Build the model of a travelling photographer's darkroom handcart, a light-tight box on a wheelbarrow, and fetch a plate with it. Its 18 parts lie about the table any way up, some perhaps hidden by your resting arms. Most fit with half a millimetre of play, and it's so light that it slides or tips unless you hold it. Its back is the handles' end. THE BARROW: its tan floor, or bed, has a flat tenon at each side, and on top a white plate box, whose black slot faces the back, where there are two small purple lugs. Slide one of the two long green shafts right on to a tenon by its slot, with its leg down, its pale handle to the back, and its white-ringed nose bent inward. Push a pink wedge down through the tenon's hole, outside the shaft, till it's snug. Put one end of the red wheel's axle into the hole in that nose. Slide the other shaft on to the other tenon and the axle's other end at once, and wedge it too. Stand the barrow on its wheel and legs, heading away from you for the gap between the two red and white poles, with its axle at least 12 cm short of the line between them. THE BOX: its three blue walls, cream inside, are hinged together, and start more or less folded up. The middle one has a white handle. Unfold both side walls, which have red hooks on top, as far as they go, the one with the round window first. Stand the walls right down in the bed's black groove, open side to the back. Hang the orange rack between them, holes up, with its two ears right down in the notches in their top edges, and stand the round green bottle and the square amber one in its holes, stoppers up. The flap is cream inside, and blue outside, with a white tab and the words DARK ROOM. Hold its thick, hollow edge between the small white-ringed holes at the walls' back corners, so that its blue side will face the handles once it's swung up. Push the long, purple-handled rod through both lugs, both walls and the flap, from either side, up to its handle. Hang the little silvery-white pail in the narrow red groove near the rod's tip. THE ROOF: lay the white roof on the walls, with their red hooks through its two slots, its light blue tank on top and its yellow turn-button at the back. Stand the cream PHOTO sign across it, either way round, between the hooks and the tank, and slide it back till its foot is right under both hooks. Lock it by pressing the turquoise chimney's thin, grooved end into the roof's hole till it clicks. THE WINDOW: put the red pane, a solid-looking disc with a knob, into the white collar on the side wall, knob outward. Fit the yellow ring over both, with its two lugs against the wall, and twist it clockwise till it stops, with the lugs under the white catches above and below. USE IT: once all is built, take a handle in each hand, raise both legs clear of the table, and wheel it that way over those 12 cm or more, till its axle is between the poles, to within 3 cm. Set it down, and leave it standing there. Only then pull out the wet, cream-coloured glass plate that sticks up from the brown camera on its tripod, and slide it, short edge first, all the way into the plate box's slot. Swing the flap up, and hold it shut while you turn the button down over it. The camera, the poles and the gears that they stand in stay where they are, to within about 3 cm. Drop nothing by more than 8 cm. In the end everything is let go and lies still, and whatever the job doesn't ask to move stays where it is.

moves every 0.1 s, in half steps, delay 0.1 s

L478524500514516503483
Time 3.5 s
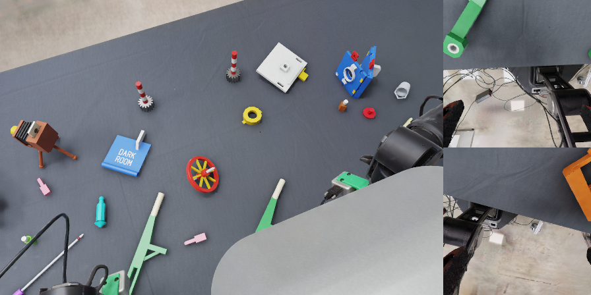C566 R570662273508596472581510558095 L462661227513598483594493532095

L455546499528534505483
L437566490534542507469
L425576489537546509476
L428574482534542507480
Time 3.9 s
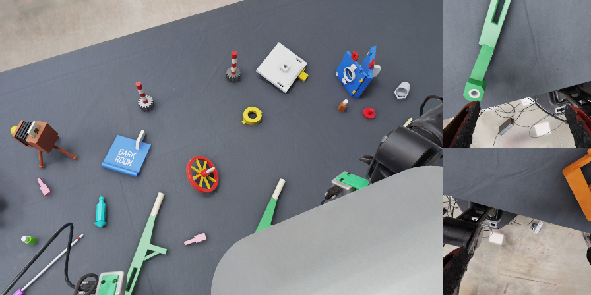C566 R570662273508596472581510558095 L453670230507600503600493502063

L427570477531536508490
L442554479523526507495
L457540478513518505500
L479520487506510502500
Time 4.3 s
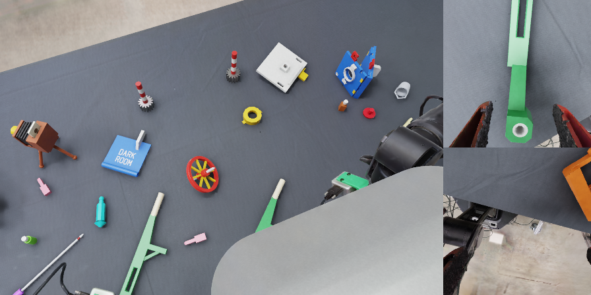C566 R570662273508596472581510558095 L441683229506597523597500475048

L492506493
hold
L504498501
L504498501
L504498501
L504498501
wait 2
L506520507
L512540513501502498500
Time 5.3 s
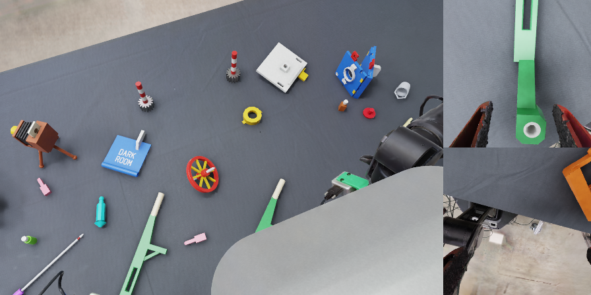C566 R570662273508596472581510558095 L439684228506597524596501473048

L516550515500502496490
L514550514500500496490
L510536508499500497492
L509524506
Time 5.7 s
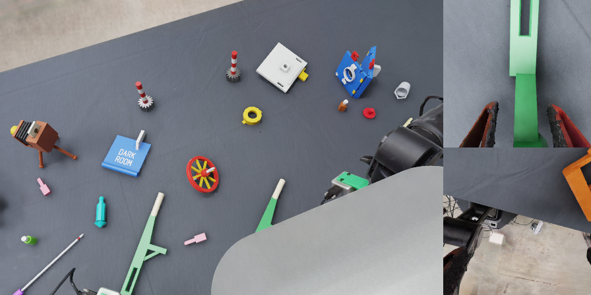C566 R570662273508596472581510558095 L441693230507597525596501471039

L503510503
L502504501
L500502500500500500463
L500500500500500500463
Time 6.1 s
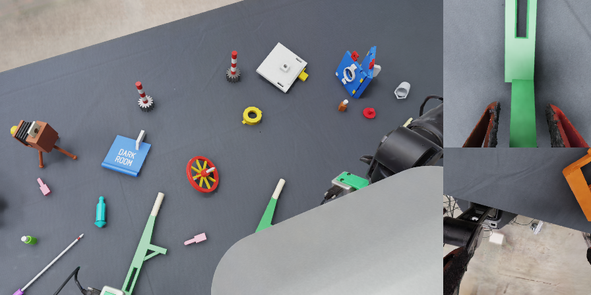C566 R570662273508596472581510558095 L441695231507597525596500471037

L500500500500498500478
L500500500500498500483
L500500500499500502483
L500500500499500502483
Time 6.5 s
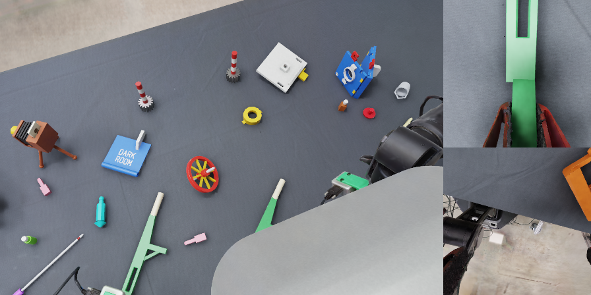C566 R570662273508596472581510558095 L441695231507597525596500471018

hold
hold
hold
hold
R468484509493508512491 L503478499
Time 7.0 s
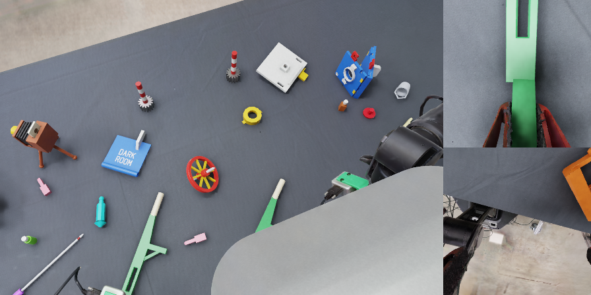C566 R570662273508596472581510558095 L441695231507597525596501471018

R437468518486516524491 L501456496
R411452533484524534482 L523438507504490484490
R401446538482526540486 L539430520507480473490
R397444541481528542479 L568424540511472452490
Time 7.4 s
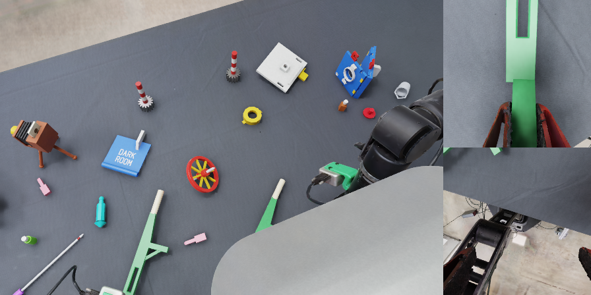C566 R559657274491593463583527549081 L444689230510596524596496474018

R398446539482528540486 L588424555513466441490
R397446536480526539481 L589422564512468438490
R396444533479524541487 L590422566513472436490
R397446532479524541489 L586420571514476434490
